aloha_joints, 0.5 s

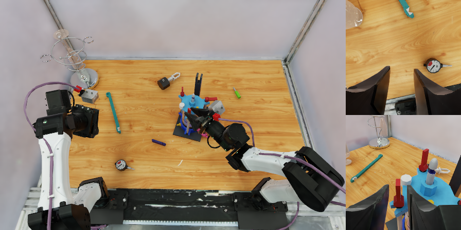R joints 42 75 20 65 -3 0, 284 -37 217, 70 70 16, 71 -71 0, 26. L joints 15 56 61 -63 16 25, 217 325 203, 55 -15 -82, -26 -97 0, 30. Camera -163 7 962, 50 3 -86, 2 -100 -2
[0.255, 0.986, 1.068, -1.097, 0.284, 0.442, 0.32, 0.738, 1.315, 0.349, 1.138, -0.050, -0.006, 0.28]

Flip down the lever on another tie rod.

[0.255, 0.986, 1.068, -1.097, 0.284, 0.442, 0.33, 0.740, 1.321, 0.345, 1.170, -0.049, -0.010, 0.28]
